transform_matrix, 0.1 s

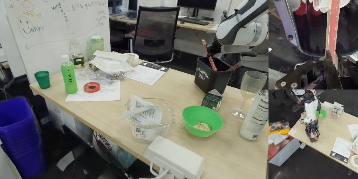R 713 -404 190, 48 -26 -84, 47 88 0, 11. Camera 268 498 533, 65 -54 -54, -62 -78 2
matrix: -0.742 0.467 0.481 0.713 0.389 0.884 -0.257 -0.404 -0.545 -0.004 -0.838 0.190; gripper: 0.011

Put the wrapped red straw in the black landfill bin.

matrix: -0.733 0.451 0.510 0.714 0.370 0.892 -0.258 -0.404 -0.571 0.000 -0.821 0.179
